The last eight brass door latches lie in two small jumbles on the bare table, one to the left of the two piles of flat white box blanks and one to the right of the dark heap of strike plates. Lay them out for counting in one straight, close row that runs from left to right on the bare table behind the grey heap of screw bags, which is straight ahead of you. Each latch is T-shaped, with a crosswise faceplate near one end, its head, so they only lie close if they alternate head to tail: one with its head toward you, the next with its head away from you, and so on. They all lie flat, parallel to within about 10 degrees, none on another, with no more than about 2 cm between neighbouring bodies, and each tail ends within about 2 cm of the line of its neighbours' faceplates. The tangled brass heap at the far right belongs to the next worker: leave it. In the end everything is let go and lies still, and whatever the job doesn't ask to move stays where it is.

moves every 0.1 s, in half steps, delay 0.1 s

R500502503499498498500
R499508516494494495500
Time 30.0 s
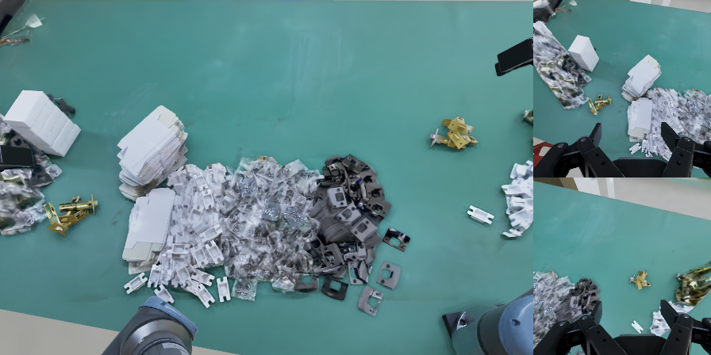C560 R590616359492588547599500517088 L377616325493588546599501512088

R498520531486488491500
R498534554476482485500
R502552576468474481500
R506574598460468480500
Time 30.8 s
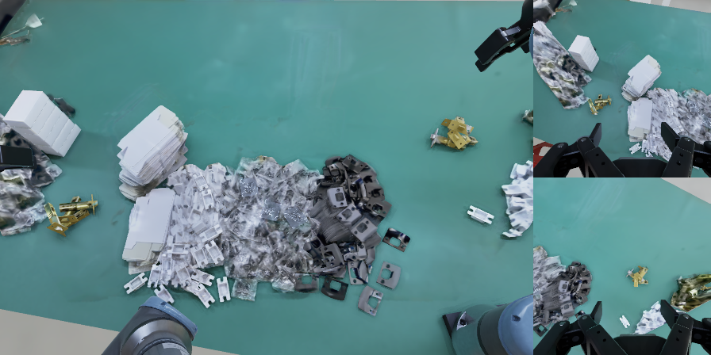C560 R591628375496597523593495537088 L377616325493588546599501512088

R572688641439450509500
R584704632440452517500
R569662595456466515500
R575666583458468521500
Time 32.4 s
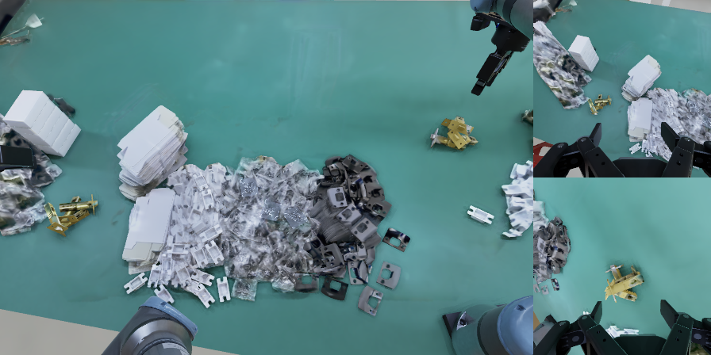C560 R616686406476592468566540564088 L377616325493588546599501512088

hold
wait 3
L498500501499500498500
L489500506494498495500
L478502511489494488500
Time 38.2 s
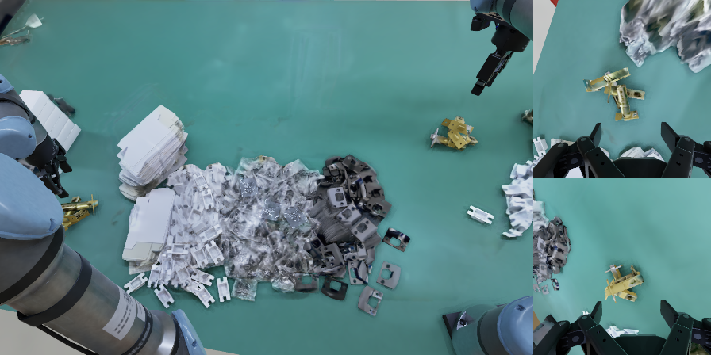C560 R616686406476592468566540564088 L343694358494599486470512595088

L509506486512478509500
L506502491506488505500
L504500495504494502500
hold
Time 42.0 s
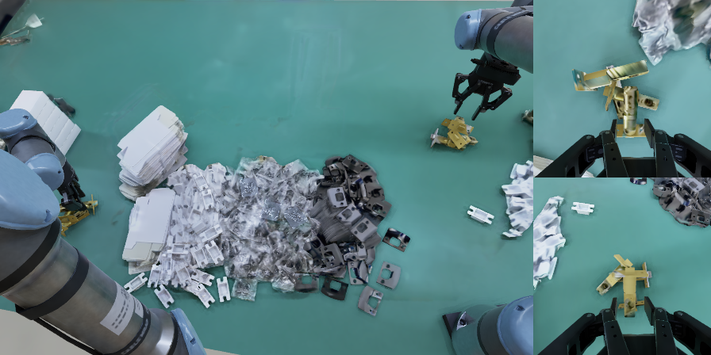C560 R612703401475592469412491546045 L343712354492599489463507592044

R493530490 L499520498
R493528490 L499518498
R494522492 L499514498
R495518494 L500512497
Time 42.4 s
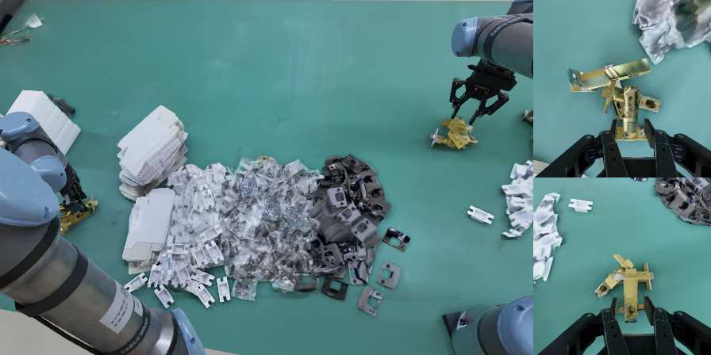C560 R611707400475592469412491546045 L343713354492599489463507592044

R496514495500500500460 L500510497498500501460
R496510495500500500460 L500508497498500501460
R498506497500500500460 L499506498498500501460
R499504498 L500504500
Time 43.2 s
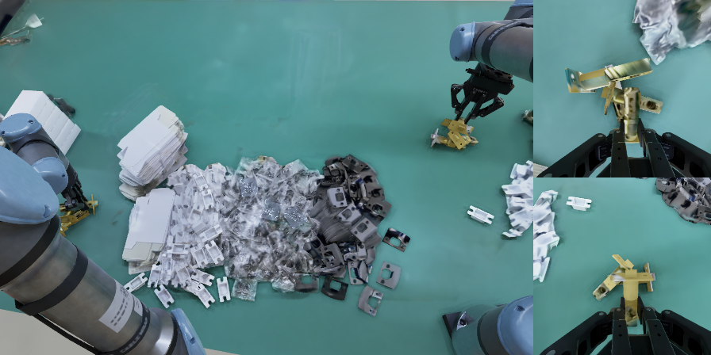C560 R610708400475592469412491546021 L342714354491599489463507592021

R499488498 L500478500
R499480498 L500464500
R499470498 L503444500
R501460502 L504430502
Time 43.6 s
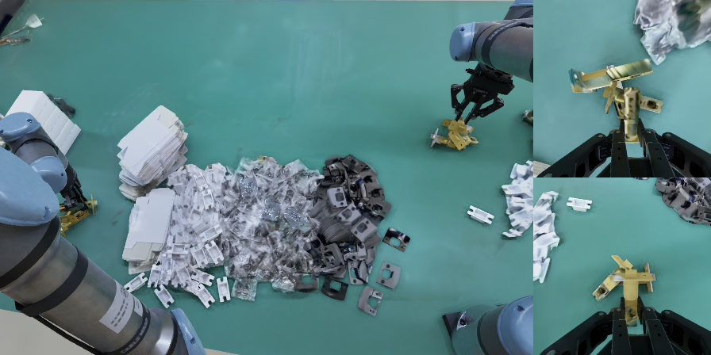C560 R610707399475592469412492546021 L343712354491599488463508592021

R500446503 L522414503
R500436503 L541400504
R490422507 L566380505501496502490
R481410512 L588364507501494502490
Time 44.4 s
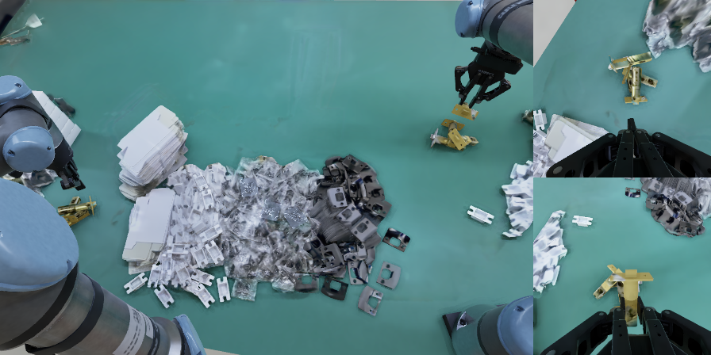C560 R607692401475592469412492546021 L356687355491599488455506589000

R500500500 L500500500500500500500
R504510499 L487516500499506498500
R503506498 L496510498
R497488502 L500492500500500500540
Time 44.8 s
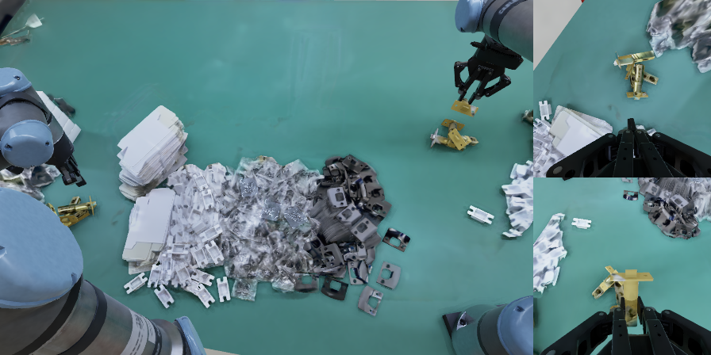C560 R607690401475592469412491546021 L358685355491599489453506588000

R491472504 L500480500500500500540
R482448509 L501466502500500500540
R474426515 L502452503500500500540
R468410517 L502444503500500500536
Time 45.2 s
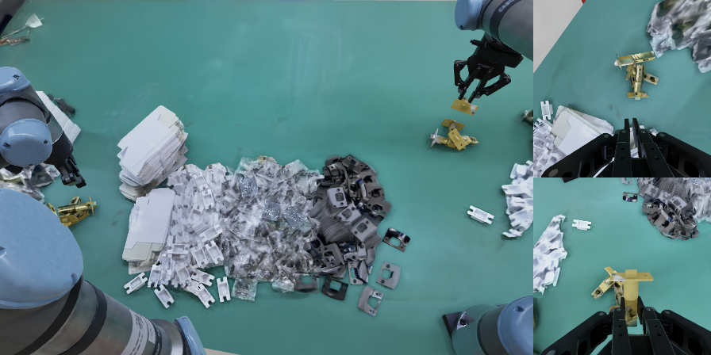C560 R606688402475592469412492546021 L358684355491599488453506588016

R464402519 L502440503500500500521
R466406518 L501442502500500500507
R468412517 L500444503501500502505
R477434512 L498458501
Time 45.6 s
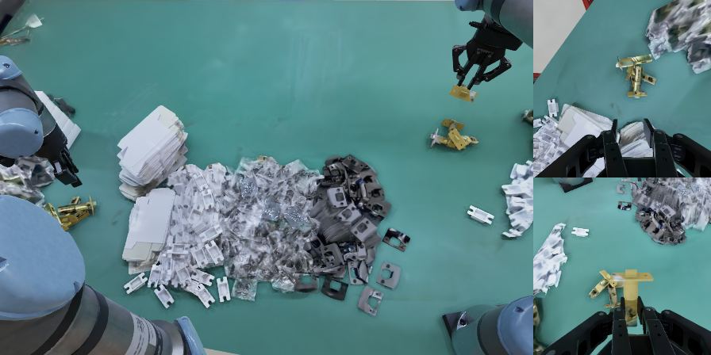C560 R602677404475592469412492546021 L358677355492599488453507588044

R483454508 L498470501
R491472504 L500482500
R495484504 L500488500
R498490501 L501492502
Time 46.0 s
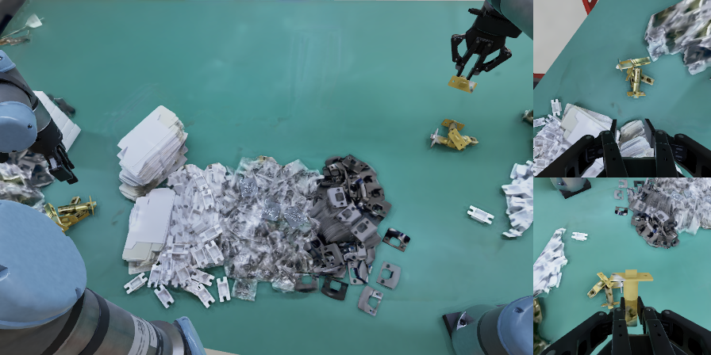C560 R600672405475592469412492546021 L358674355491599488453506588045

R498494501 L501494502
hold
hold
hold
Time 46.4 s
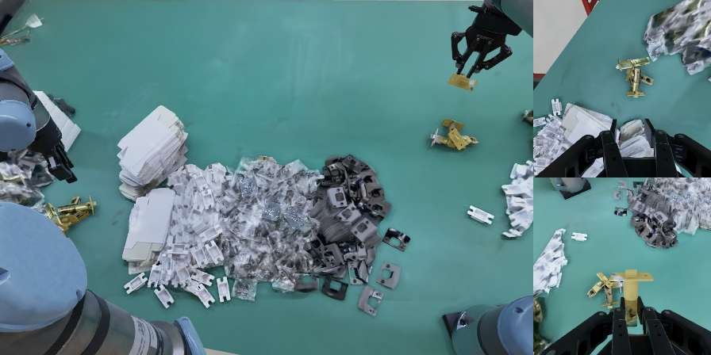C560 R599670405475592469412491546021 L358673355491599489453506588045

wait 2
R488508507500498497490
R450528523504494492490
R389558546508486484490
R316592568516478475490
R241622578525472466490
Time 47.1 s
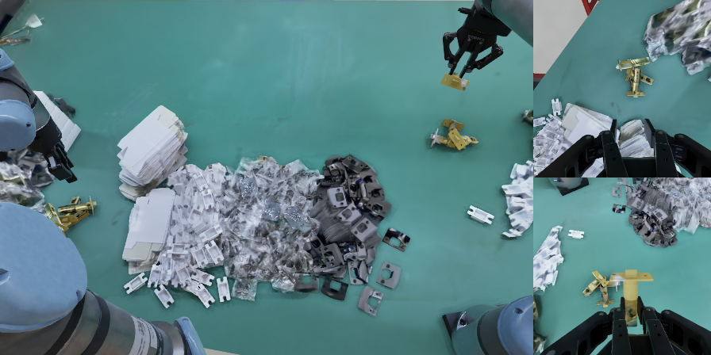C560 R591674409480594471410494542021 L358673355491599489453506588045

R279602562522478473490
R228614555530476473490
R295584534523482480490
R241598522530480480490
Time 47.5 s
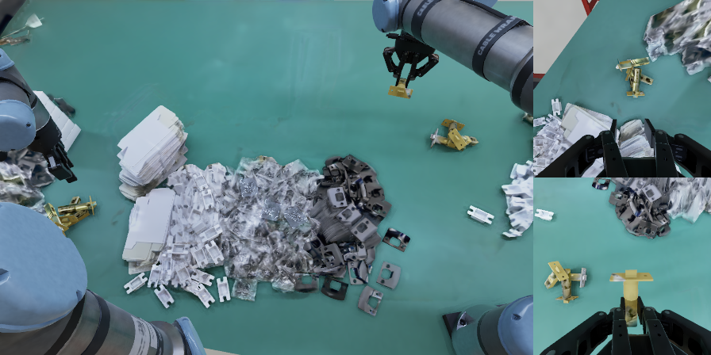C560 R565685416493597479406500534021 L358673355491599489453506588045

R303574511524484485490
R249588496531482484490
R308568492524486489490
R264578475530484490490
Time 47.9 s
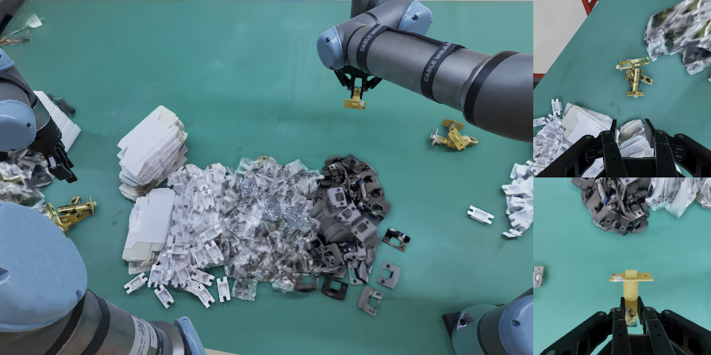C560 R534696418502600492403504526021 L358673355491599489453506588045

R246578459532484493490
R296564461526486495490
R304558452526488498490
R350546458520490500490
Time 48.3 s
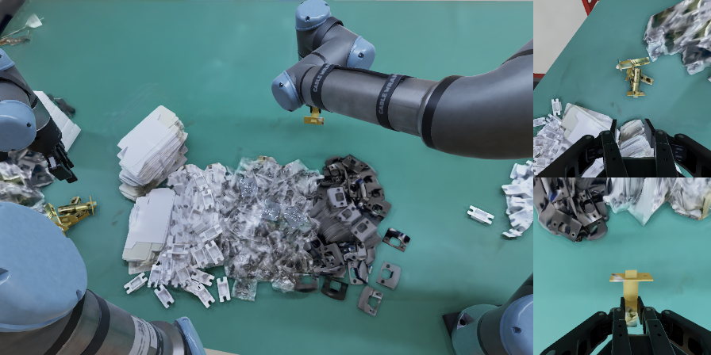C560 R507704415504600504402504520021 L358673355491599489453506588045

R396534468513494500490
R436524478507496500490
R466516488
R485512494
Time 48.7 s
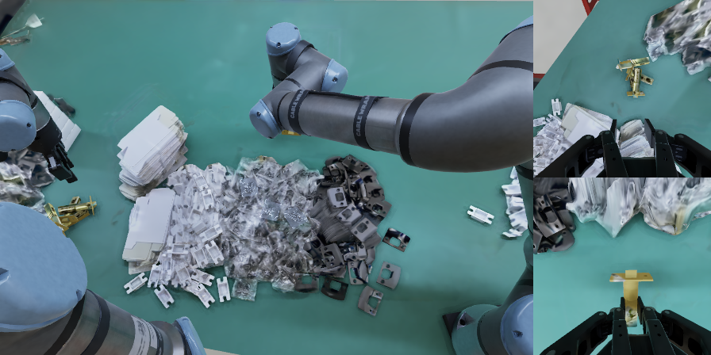C560 R495707411504599510402502518021 L358673355491599489453506588045

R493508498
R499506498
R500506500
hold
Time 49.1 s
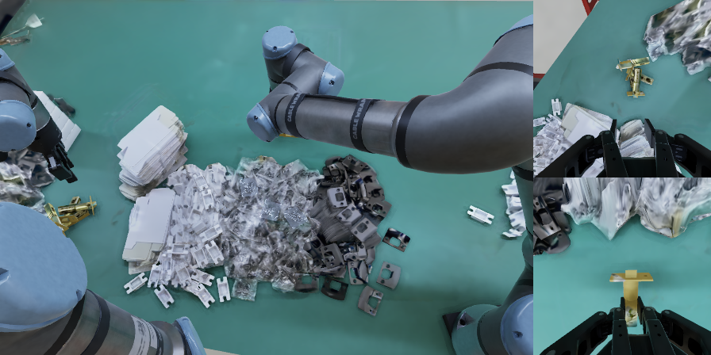C560 R494708411504599510402502518021 L358673355491599489453506588045

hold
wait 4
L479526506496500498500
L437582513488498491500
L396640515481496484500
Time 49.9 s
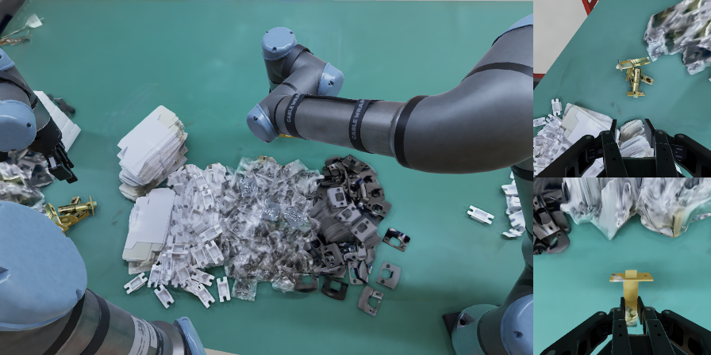C560 R494708411505599510402503518021 L357675355492599487453507588045

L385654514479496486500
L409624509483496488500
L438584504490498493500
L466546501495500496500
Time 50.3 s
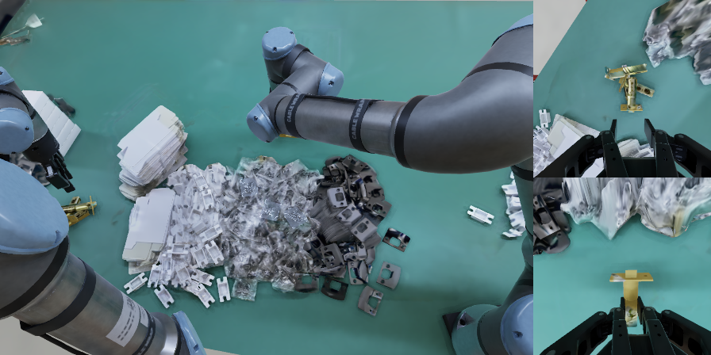C560 R494708411505599510402503518021 L345691357498598480452517586045

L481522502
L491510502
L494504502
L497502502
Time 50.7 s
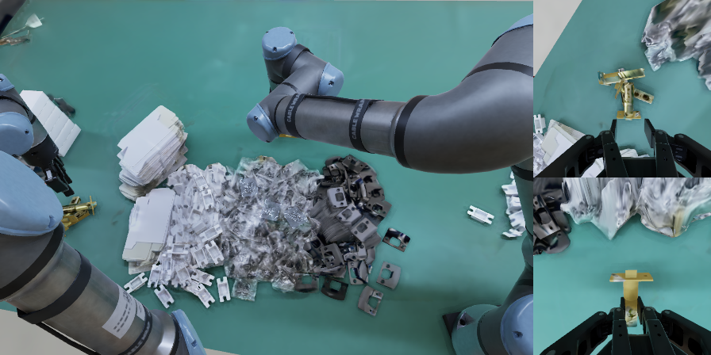C560 R494708411504599510402503518021 L343694357498598479453518586045

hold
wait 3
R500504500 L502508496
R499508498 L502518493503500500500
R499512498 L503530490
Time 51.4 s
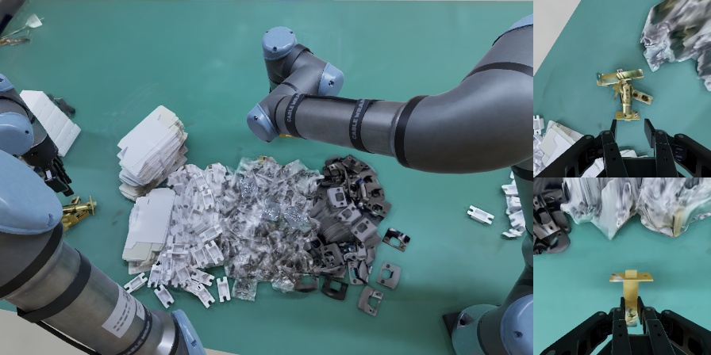C560 R494708411504599510402503518021 L343694357498598479453518586045

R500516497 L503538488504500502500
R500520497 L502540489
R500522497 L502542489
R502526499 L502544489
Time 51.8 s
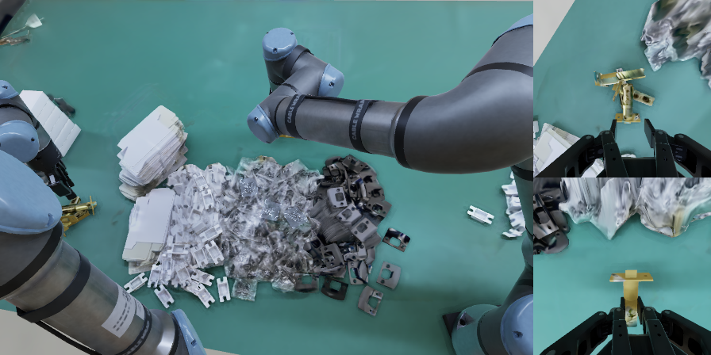C560 R494709411504599510402502518021 L343698356497598480453516587045

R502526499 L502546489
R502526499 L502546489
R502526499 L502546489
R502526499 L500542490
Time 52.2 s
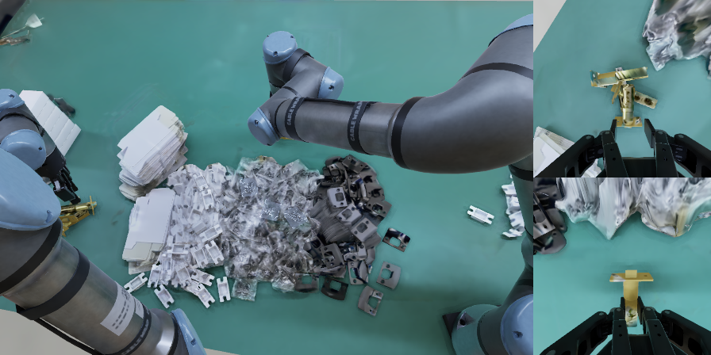C560 R494711411504599510402502518021 L343703355497598481452515587045

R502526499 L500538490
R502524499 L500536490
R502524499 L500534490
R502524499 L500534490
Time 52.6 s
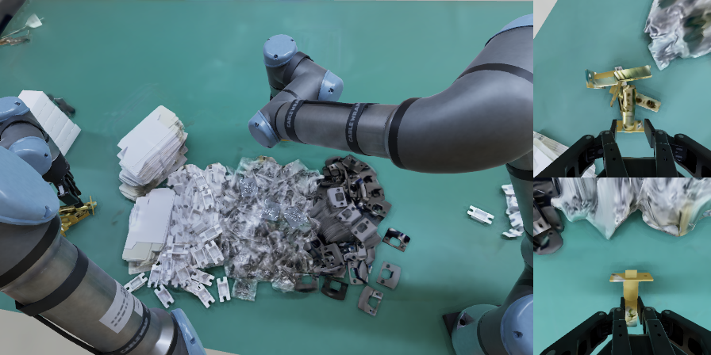C560 R494713411504599510402502518021 L343708354497598481452515587045

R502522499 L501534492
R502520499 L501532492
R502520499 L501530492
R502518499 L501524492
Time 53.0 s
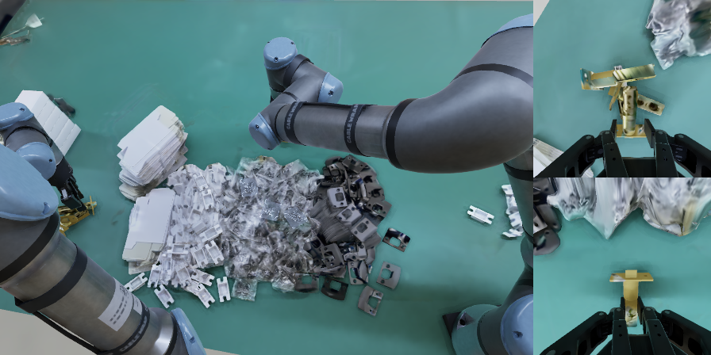C560 R494715411504599510402502518021 L342712353497598481452515587045

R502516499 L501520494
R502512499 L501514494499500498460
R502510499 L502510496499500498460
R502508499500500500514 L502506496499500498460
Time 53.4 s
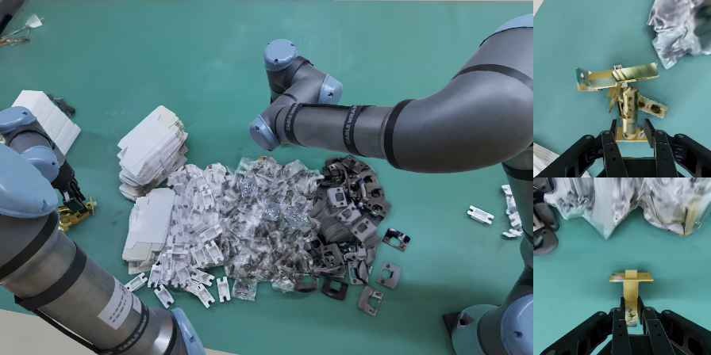C560 R494716411504599510402502518021 L342714353497598481452515587045

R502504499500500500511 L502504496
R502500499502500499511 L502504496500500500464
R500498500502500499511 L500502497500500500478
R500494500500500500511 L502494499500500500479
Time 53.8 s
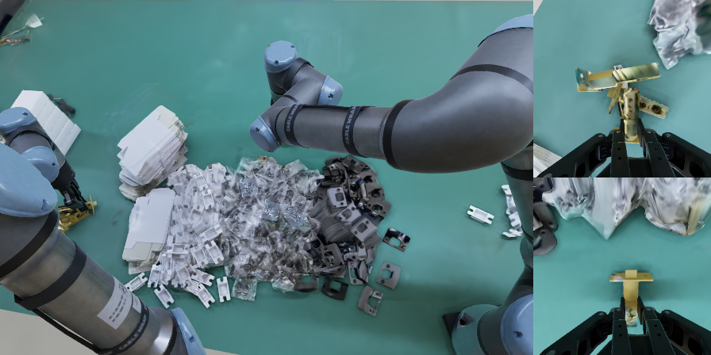C560 R494717411504599510402502518027 L342714353497598481453516587021

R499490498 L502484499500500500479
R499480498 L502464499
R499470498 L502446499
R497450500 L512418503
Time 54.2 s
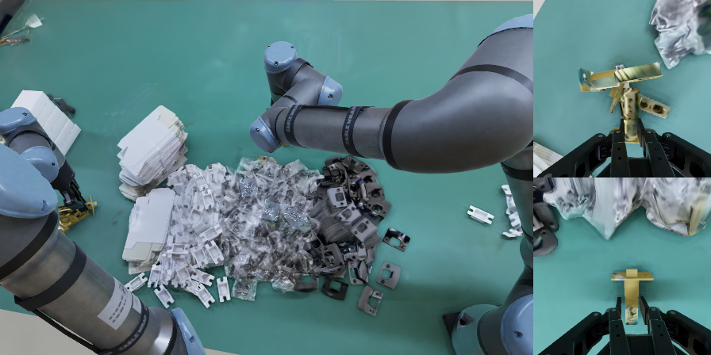C560 R494717410505599510402503518032 L343712352498598480453516587021

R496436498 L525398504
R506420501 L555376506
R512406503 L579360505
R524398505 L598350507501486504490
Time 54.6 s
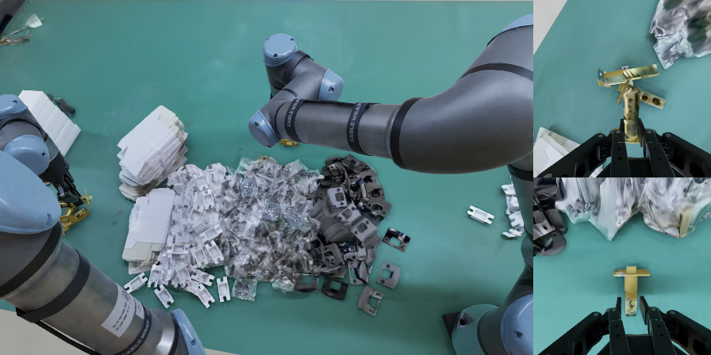C560 R494711410505599510402503518032 L346702352498598480453516587021

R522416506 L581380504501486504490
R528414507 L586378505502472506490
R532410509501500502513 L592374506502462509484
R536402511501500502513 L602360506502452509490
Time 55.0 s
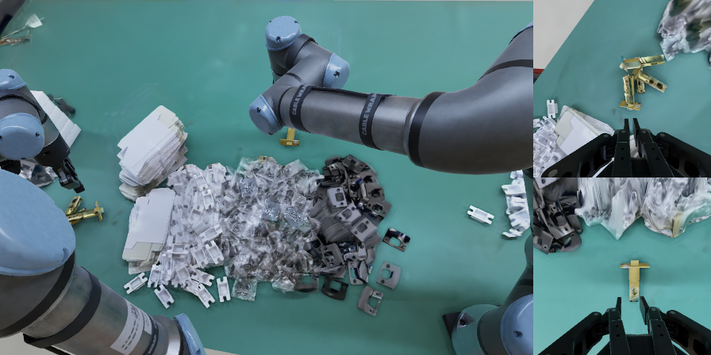C560 R497701411505599510402503518032 L356687353497598480447515583007

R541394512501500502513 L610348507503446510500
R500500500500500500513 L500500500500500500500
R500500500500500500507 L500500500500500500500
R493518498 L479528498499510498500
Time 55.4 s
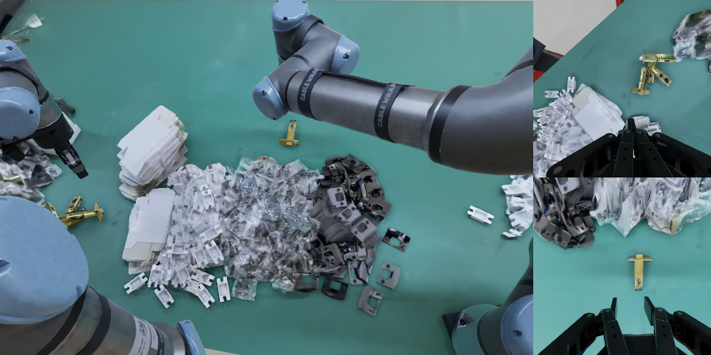C560 R500692412504599510402503518045 L366674354498598480434513574000

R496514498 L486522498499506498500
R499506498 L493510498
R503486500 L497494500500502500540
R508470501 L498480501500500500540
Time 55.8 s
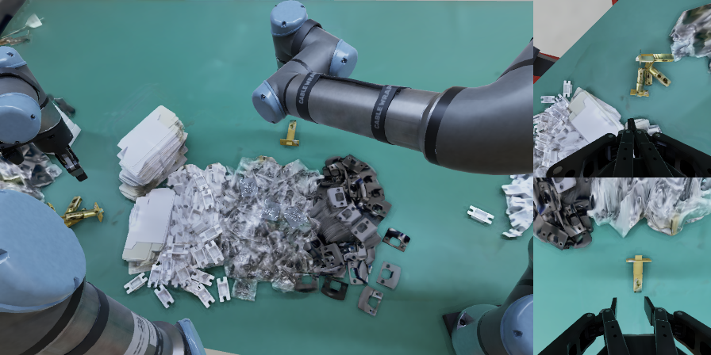C560 R500694411505599510402503518045 L364677354498598480436514576000

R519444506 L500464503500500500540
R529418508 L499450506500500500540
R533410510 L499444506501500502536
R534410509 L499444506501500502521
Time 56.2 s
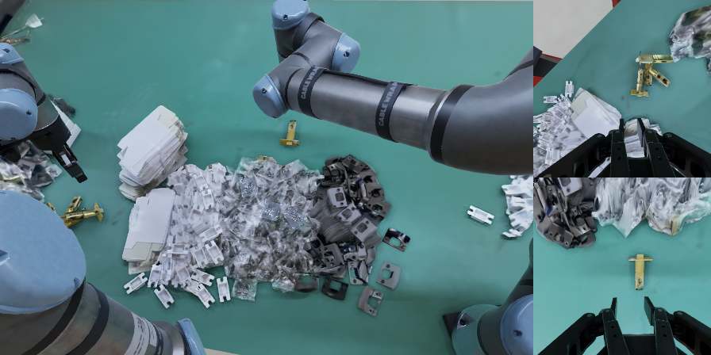C560 R502688412505599510402503518045 L364673354498598480437515576038

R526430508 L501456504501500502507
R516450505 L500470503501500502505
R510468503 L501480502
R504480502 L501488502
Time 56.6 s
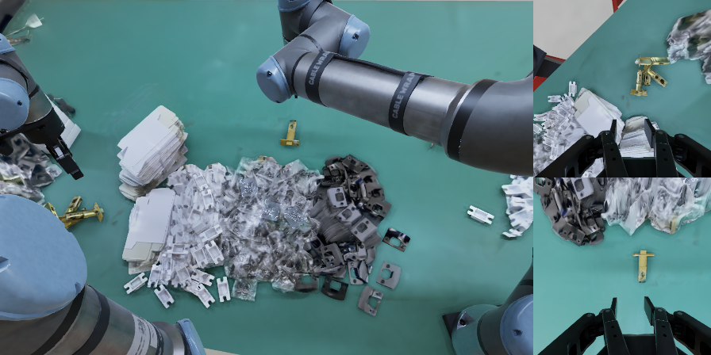C560 R505681412505599510402503518045 L364669354498598480437514576045

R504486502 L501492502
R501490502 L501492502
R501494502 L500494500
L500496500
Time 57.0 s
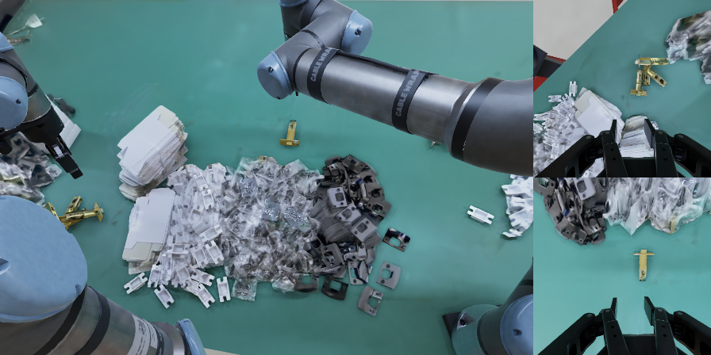C560 R506679413505599510402503518045 L364668354497598480436514576045

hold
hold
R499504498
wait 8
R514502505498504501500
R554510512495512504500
